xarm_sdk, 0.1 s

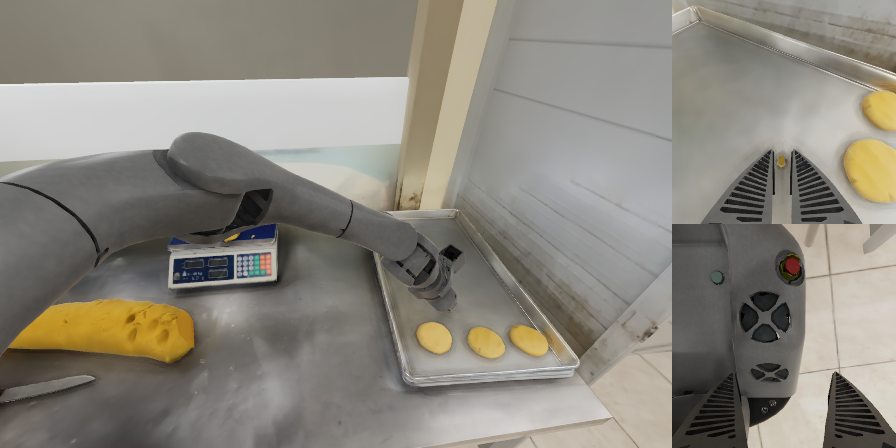R -23 -230 -401, -2 0 -100, 0 -100 0, 119. L 513 -271 56, 33 -49 -81, -82 -57 0, 22. Base. Camera 55 23 648, 81 -1 -59, -1 -100 0
right.set_servo_cartesian([-22.7, -230.0, -401.4, -179.7, 1.3, 0.0])
right.set_gripper_position(845)
left.set_servo_cartesian([513.3, -271.1, 56.0, 179.7, -36.0, -55.3])
left.set_gripper_position(153)
base.move(0.0, 0.0, 0.0)

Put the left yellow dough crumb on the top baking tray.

right.set_servo_cartesian([-22.5, -229.9, -401.5, -179.7, 1.3, 0.0])
right.set_gripper_position(844)
left.set_servo_cartesian([513.9, -272.9, 68.8, 179.6, -36.3, -55.4])
left.set_gripper_position(161)
